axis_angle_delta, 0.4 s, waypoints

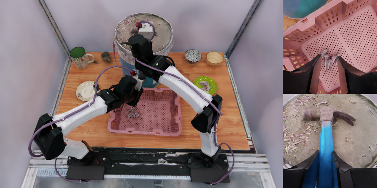R 437 22 384, 98 0 -20, 0 -100 -3, 25. L 276 61 170, 60 -38 -70, -54 -84 0, 32. Camera -175 5 968, 51 3 -86, 2 -100 -2

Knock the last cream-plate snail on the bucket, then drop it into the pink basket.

right position: -0.4 -0.2 -0.5; rotation: -0.73 0.67 0.15 1.9; gripper: 0.0
left position: -0.1 0.1 -0.1; rotation: 0.78 0.43 -0.45 0.4; gripper: 3.2
